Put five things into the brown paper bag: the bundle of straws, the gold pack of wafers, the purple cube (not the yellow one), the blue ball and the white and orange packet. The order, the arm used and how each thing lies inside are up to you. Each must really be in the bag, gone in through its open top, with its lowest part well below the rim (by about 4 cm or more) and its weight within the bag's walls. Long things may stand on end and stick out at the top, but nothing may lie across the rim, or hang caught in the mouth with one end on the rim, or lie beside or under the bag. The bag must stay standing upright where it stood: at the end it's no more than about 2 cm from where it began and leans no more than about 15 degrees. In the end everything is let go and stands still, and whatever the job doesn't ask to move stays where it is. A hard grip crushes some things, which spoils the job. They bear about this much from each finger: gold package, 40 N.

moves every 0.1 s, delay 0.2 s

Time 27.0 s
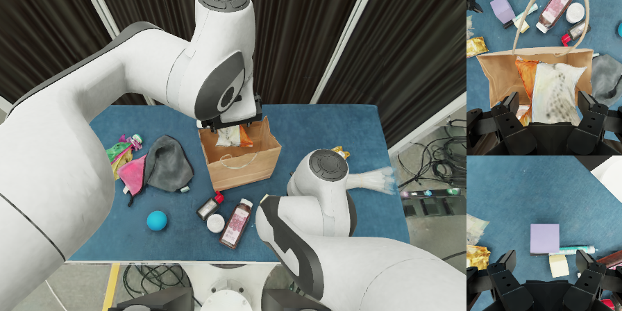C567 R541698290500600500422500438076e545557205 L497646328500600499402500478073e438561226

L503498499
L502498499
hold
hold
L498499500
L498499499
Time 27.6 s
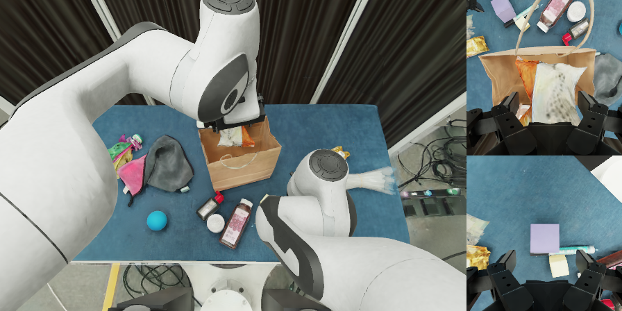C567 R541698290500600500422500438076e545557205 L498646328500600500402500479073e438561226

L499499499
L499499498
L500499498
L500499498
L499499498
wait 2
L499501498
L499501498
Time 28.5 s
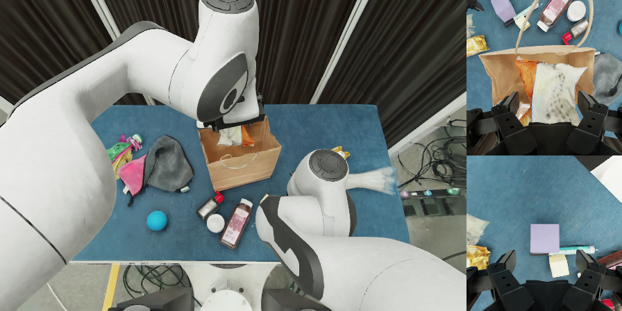C567 R541698290500600500422500438076e545557205 L498645328500600501402500479073e438560226

L499502498
R500504501 L500516498
R500509501 L502531498
R500509501 L502529498
R500513502 L502536499
R499516504 L503541502
R499519506 L504547504
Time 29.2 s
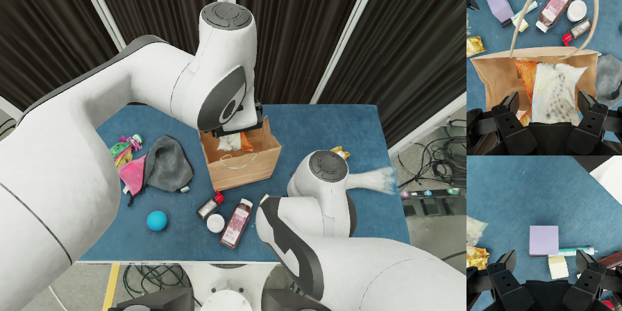C567 R541699289500600500422500438076e545557205 L497653327500600501402500479073e438561226

R499518506 L505538505
R499520506 L504544504
R499522506 L503552503
R499523507 L503561502
R499520506 L502554502
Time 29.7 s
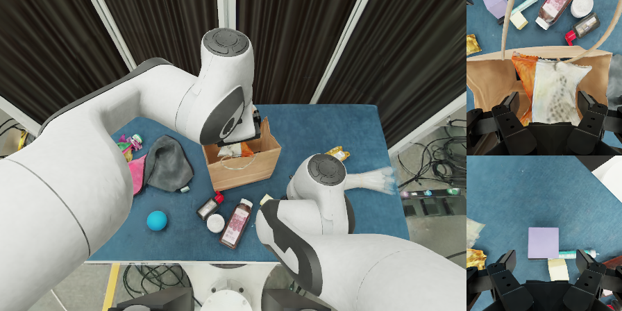C567 R541703289500600500422500437076e546557209 L498663328501600503402502479072e439561228

R500520506 L501560500497499502490
R500520506 L501564499497499502490
R501520507 L501573497496499502490
R501518507 L501572497496499502490
R501515507 L501572497495499502490
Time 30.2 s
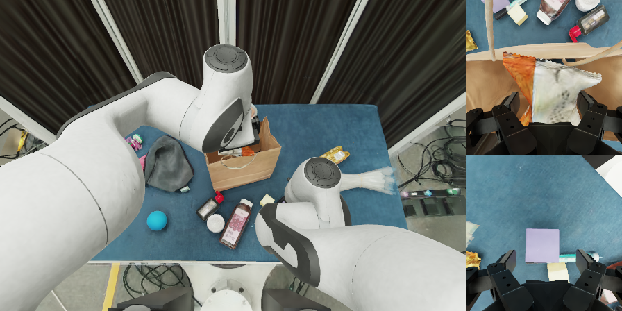C567 R540706289500600500423500437076e546558213 L498668328502600504402503479072e440562230

R501512507 L501572496495499503490
R501509507 L501572496494499503490
R500508508 L501572496494499503490
R500507507 L501572496494499503490
R498506506 L501572496494499503490
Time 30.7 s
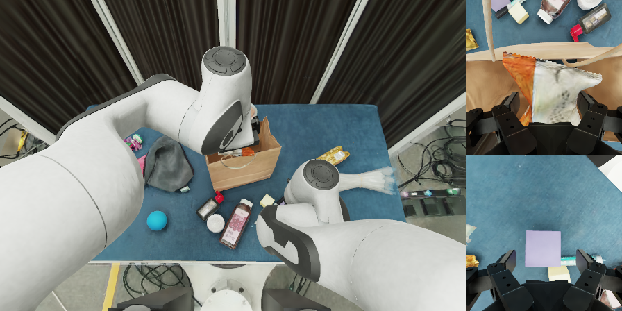C567 R541709289500600500422500437076e547558217 L498668329502600505402503479072e440562230

R497504505 L500571496494499503490
R498501503 L500571496494499503490
R499499502 L500571496494499503490
R500498500 L500571496494499503490
R501498499 L500571496494499503490
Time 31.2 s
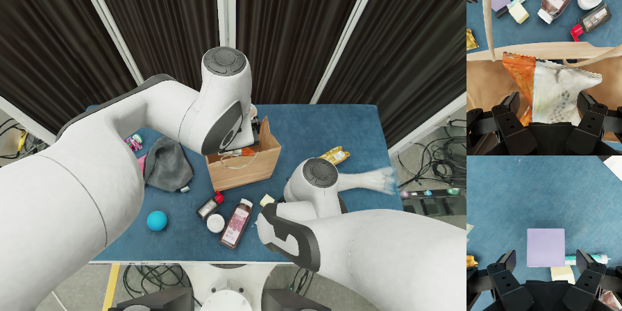C567 R541711291499600500422500438076e548559220 L498668329502600505402504479072e440562230

R501498498 L500571496494500503490
R500500500 L500500500500500500490
hold
L500496500
L500497500
L500497500
L500498500
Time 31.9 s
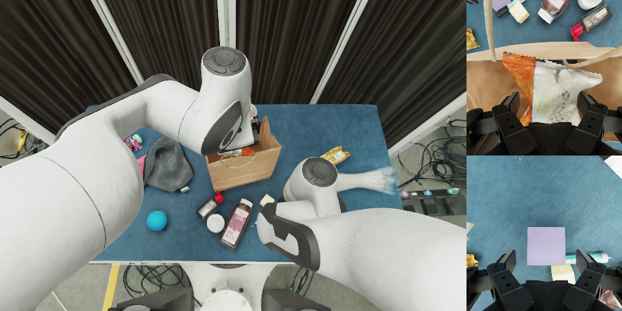C567 R541711291500600500422500438076e548559221 L499668329503600506402504479072e440562229

hold
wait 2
R500503500 L500497499
R500506499 L500494500
R500508499 L500490501
R500510498 L501486501
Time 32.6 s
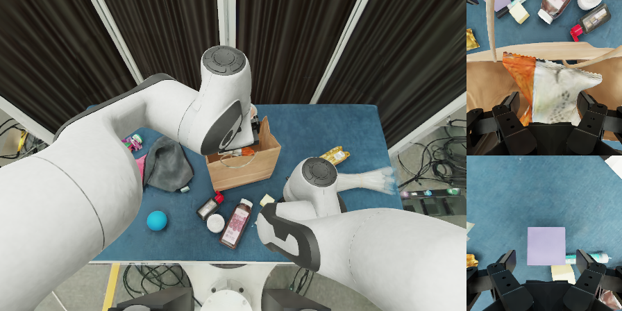C567 R541711291500600500422500438076e548559221 L498667328503600506402504479072e440562229

R501511497 L501481502
R501510497 L502479503
R501508498 L502482503
R501505498 L502485504
R501503499 L502488504
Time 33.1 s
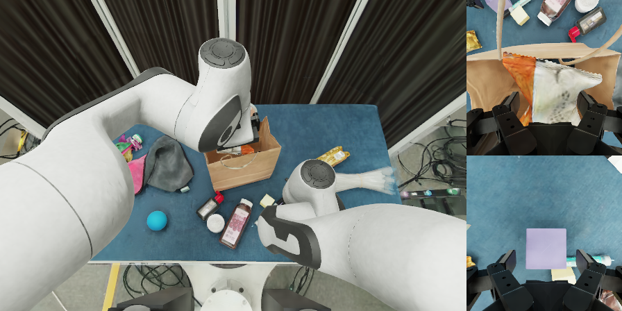C567 R540713291500600500422500438076e549560224 L498662328503600506402504479072e438561227

R501502499 L502489504
R501502499 L502489504
R501502499 L502489504
R501502499 L502488504
R501502499 L502490504
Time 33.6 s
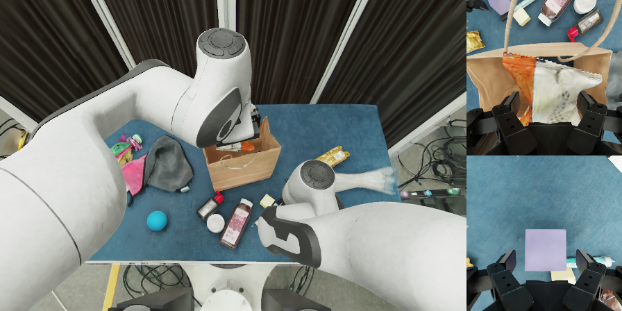C567 R540714291500600500422500438076e549560225 L498658328502600506402504478072e438560226

L502493504
L502496503
L502498503
L502499503
L502499503
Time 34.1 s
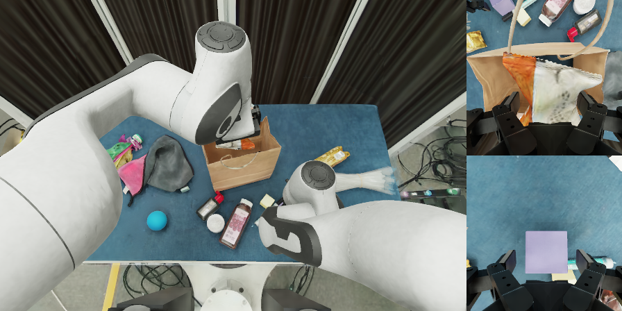C567 R541714291500600500422500438076e549560225 L498656328503600506402504478072e437560225

L502500503
L502501503
L502502503
L502503502
L502503502
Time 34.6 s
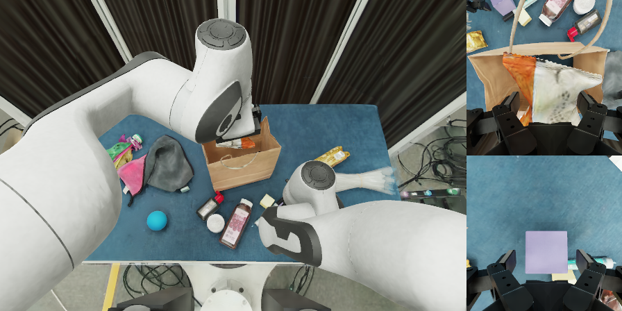C567 R541714291500600500422500438076e549560225 L498655328503600506402504478072e437560225

L501503502
L501502502
hold
hold
hold
hold
